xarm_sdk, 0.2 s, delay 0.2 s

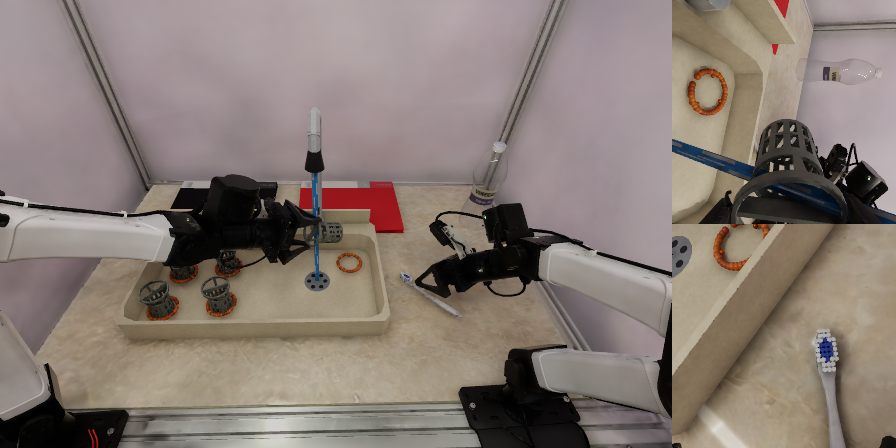R 238 -290 92, 42 57 -70, 57 -77 -29, 83. L 289 -27 185, 42 -81 -41, 19 -36 91, 58. Camera -199 -35 638, 75 -7 -66, -7 -100 2
right.set_servo_cartesian([238.1, -290.3, 91.7, -158.0, -40.5, 21.6])
right.set_gripper_position(776)
left.set_servo_cartesian([289.2, -27.5, 184.8, 114.1, 0.1, 27.6])
left.set_gripper_position(541)

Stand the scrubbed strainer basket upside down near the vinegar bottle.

right.set_servo_cartesian([257.7, -256.2, 141.0, -130.3, -33.7, -1.5])
right.set_gripper_position(799)
left.set_servo_cartesian([291.8, -45.5, 194.0, 100.7, 0.9, 23.7])
left.set_gripper_position(163)
